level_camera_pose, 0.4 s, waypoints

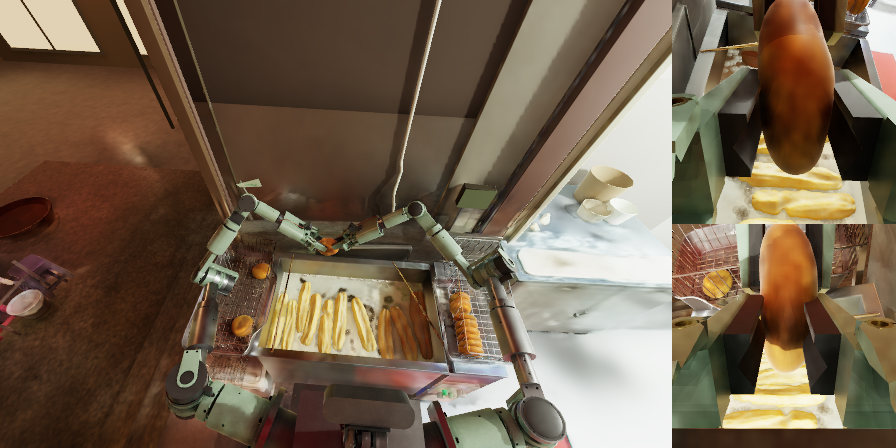R 21 846 632, -83 56 -5, 8 20 98, 18. L -29 857 635, 83 54 -18, -8 -20 -98, 27. Camera 1357, 2 75 66, 100 -2 0
R505711408417556495508520598018 L493714409583554482492480402027

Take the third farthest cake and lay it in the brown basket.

R506711408417556495508520598043 L493714409583554482492480402021
